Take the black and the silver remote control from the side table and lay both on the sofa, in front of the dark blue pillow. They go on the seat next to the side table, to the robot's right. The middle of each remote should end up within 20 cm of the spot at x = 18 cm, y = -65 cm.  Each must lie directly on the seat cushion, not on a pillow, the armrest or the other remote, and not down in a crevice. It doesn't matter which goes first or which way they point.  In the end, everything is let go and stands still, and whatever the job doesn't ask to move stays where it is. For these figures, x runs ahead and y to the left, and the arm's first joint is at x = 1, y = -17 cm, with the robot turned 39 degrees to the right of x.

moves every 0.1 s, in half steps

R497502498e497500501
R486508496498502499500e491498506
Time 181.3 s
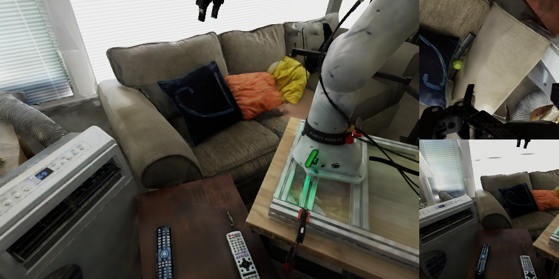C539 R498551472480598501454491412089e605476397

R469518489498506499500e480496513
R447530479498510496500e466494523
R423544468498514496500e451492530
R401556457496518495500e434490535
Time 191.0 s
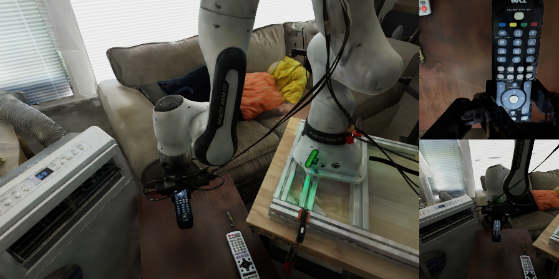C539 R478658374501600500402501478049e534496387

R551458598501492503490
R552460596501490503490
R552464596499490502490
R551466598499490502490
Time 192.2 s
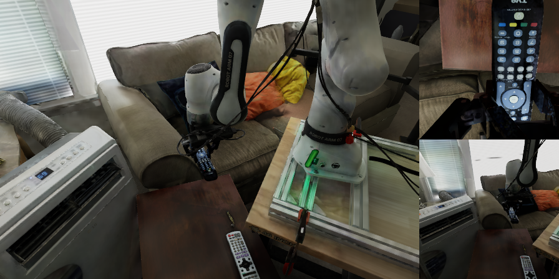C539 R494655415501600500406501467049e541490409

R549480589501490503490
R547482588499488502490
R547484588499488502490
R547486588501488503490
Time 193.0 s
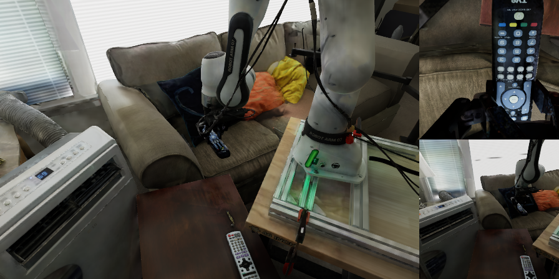C539 R505656441501600500409501459049e546490424

R544512582501488503490
R543522583500488500490
R541530584500490500490
R535536585500490500490
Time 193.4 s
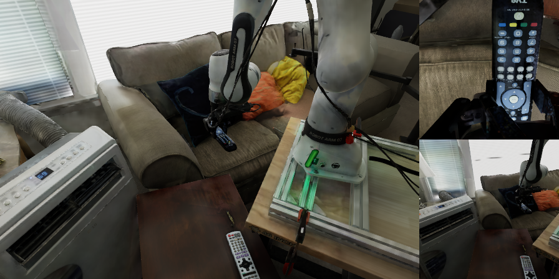C539 R512658454501600500411500455049e548492432

R534540587502490501490
R534542587502490501490
R536544588502490501490
R537544586501490503490
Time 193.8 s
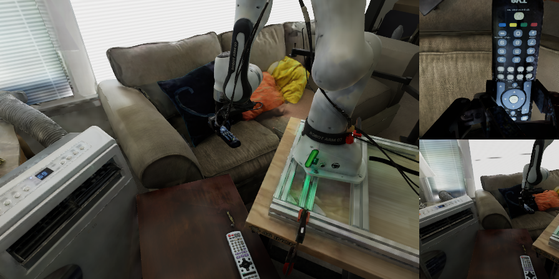C539 R517664466501600500413501451049e548497442

R536544588501490503490
R536544588501490503490
R534544587500492500490
R531544585500492500490
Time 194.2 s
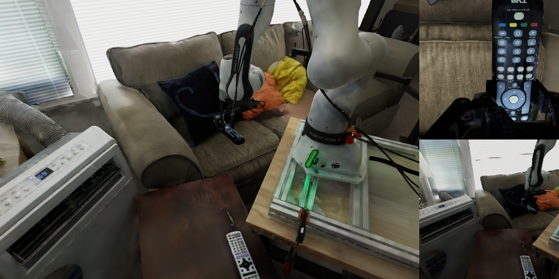C539 R522671479500600500414500448049e550504451

R530546582500492500490
R532546583499490502490
R533546581499492502490
R535546582500492500490
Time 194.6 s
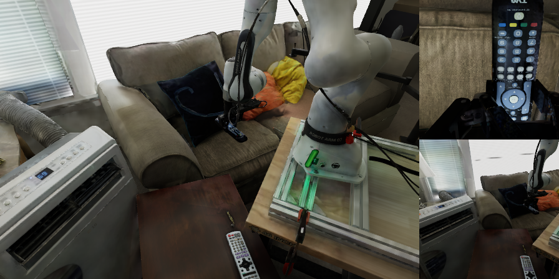C539 R526677489500600500416500446049e553510459

R536546583498492499490
R535546582498492499490
R532546583498492499490
R524532561
